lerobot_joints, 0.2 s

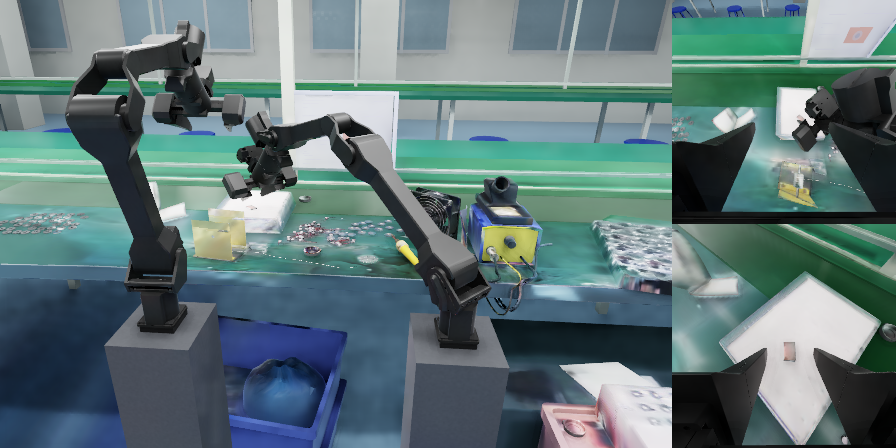R joints 44 144 127 -31 0 0, 463 203 78, 49 47 -73, 69 -72 0, 53. L joints 2 70 73 -45 0 1, 352 261 273, 74 3 -67, 3 -100 -1, 86. Camera -655 -105 462, 92 8 -38, 8 -100 0
{"right_j1.pos": 44.3, "right_j2.pos": 144.1, "right_j3.pos": 127.3, "right_j4.pos": -30.6, "right_j5.pos": 0.5, "right_j6.pos": 0.2, "right_grip.pos": 62, "left_j1.pos": 1.6, "left_j2.pos": 70.3, "left_j3.pos": 73.3, "left_j4.pos": -44.8, "left_j5.pos": -0.5, "left_j6.pos": 0.7, "left_grip.pos": 100}

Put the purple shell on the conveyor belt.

{"right_j1.pos": 44.2, "right_j2.pos": 139.1, "right_j3.pos": 120.1, "right_j4.pos": -30.9, "right_j5.pos": 0.2, "right_j6.pos": 0.3, "right_grip.pos": 62, "left_j1.pos": 1.6, "left_j2.pos": 70.3, "left_j3.pos": 73.3, "left_j4.pos": -44.8, "left_j5.pos": -0.5, "left_j6.pos": 0.7, "left_grip.pos": 100}
